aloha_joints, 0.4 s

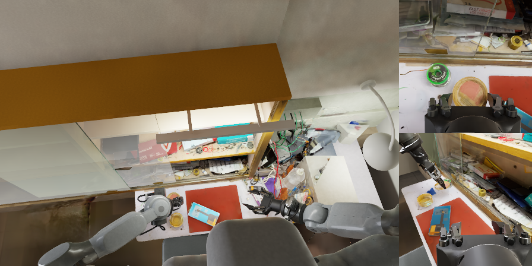R joints 48 18 -142 116 56 23 1, 335 -157 160, 41 71 -58, 87 -50 1, 60. L joints 35 -36 36 -112 -106 22 -58, 372 164 61, 35 -11 -93, 5 -99 13, 66. Camera 33 42 1423, 44 -1 -90, -6 -100 -2
[0.619, -0.631, 0.620, -1.954, -1.852, 0.392, -1.020, 0.74, 0.838, 0.320, -2.486, 2.027, 0.980, 0.399, 0.012, 0.67]

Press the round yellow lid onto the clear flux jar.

[0.781, -0.392, 0.475, -1.958, -2.142, 0.295, -0.396, 0.61, 0.668, 0.433, -2.348, 1.943, 1.293, 0.529, -0.215, 0.75]
